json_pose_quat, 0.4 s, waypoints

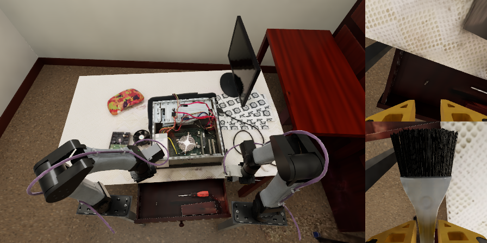R 161 -286 54, -6 0 -100, 100 -4 -6, 14. L 136 169 117, 5 3 -100, 46 -89 -1, 17. Camera -110 -12 1003, 52 3 -85, 5 -100 0
{"right": {"position": [0.161, -0.286, 0.054], "rotation": [0.018, -0.719, -0.694, 0.022], "gripper": 0.014}, "left": {"position": [0.136, 0.169, 0.117], "rotation": [0.011, -0.971, -0.238, -0.028], "gripper": 0.017}}

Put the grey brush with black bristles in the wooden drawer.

{"right": {"position": [0.113, -0.127, 0.044], "rotation": [0.002, -0.678, -0.735, 0.003], "gripper": 0.008}, "left": {"position": [0.186, 0.196, 0.110], "rotation": [-0.013, -0.922, -0.387, 0.023], "gripper": 0.018}}
